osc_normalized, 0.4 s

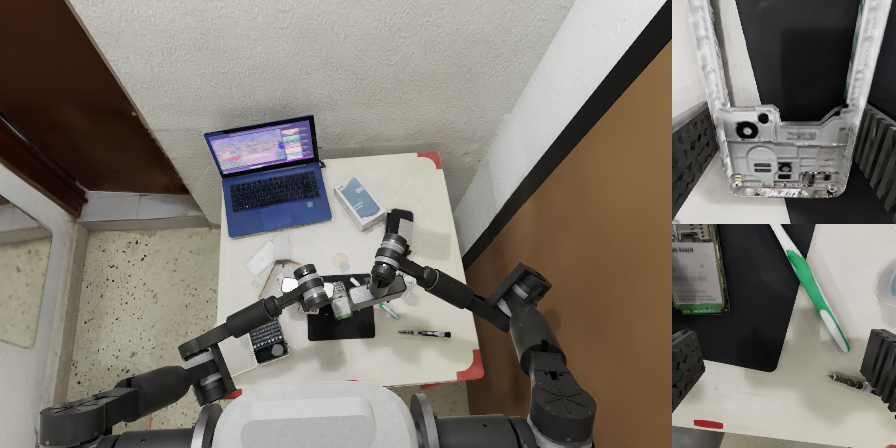R 353 -153 104, 1 0 -100, 23 -97 0, 80. L 388 31 16, 0 1 -100, -17 -99 -1, 62. Camera 60 -32 1358, 39 -2 -92, -4 -100 0

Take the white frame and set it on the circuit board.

[0.000, 0.000, 0.000, 0.000, 0.000, 0.000, -1.00, 0.005, 0.010, 0.246, -0.004, -0.003, 0.000, -0.28]
